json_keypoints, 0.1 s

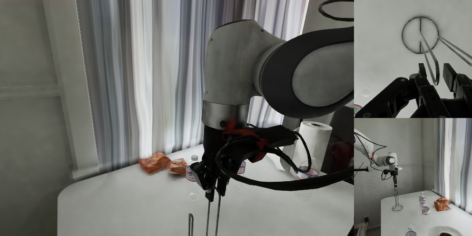R 398 359 267, 0 0 -100, 9 100 0, 30. Camera 185 624 547, 78 -55 -30, -58 -82 2
{"arm": {"points": [397.6, 359.8, 386.8, 395.5, 334.4, 266.8, 400.0, 384.5, 266.7]}}

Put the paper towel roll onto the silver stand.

{"arm": {"points": [398.4, 361.0, 395.7, 395.1, 335.7, 275.9, 399.6, 385.3, 275.6]}}
